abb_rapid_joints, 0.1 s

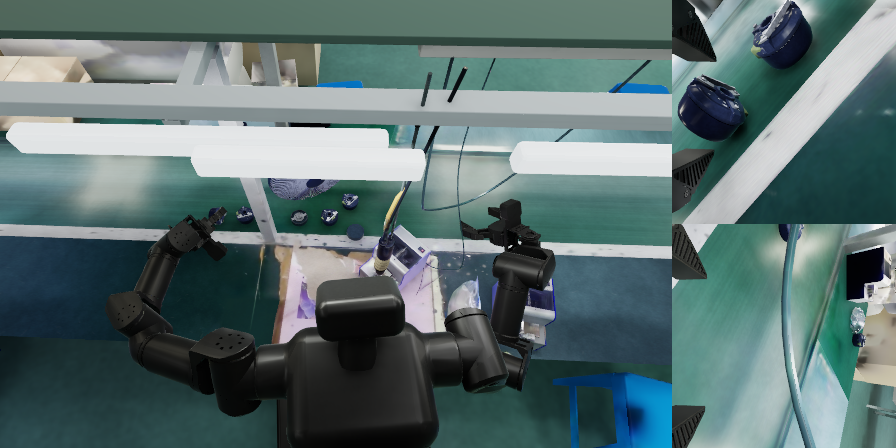R joints 2 -23 -35 -120 10 56 67, 488 -451 156, 77 29 -57, 37 -93 2, 108. L joints -50 62 -57 -69 -65 -22 -17, 634 445 47, 77 -8 -63, -31 82 -49, 81. Camera -128 41 1204, 51 -3 -86, -8 -100 -1
T_ROB_R: MoveAbsJ [1.7,-23.0,-34.7,-120.1,10.5,55.6,67.5], vmax, fine, tool0;
T_ROB_R: g_MoveTo 107.8;
T_ROB_L: MoveAbsJ [-50.4,62.2,-57.5,-69.5,-65.2,-21.7,-17.3], vmax, fine, tool0;
T_ROB_L: g_MoveTo 81.3;

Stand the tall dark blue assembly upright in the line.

T_ROB_L: MoveAbsJ [-49.0,62.2,-55.0,-69.1,-56.9,-20.9,-21.6], vmax, fine, tool0;
T_ROB_L: g_MoveTo 82.2;
